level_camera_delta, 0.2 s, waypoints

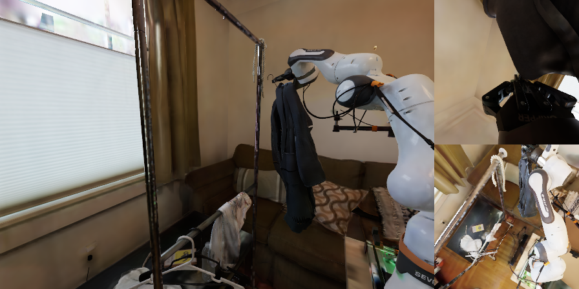R 385 -219 1237, -50 17 85, -80 28 -53, 5. Camera 817, 0 17 98, 100 0 0

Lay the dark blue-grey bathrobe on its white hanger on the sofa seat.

R470527496496484497495
